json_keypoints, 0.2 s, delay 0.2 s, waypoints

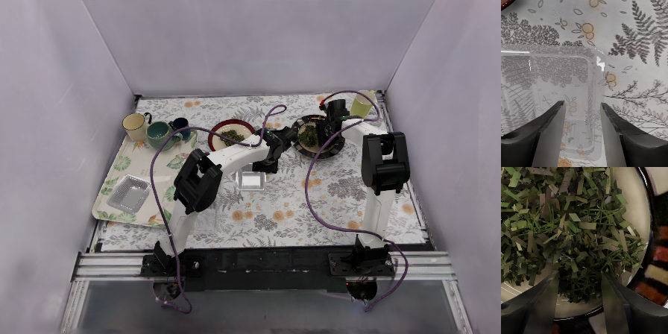R 477 -254 24, 51 7 -85, 15 -99 1, 38. L 328 7 62, 41 13 -90, -3 -99 -16, 32. Camera -183 28 944, 51 2 -86, 0 -100 -2
{"right": {"points": [415.1, -262.4, 126.2, 472.5, -225.6, 23.3, 481.2, -282.8, 24.0]}, "left": {"points": [279.1, -8.7, 170.4, 327.2, -18.8, 57.9, 328.8, 32.3, 65.9]}}

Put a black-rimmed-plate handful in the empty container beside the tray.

{"right": {"points": [405.7, -261.1, 165.6, 470.1, -225.4, 67.1, 478.2, -279.0, 67.9]}, "left": {"points": [274.2, 21.5, 228.1, 323.3, 15.4, 115.7, 323.7, 66.4, 125.1]}}
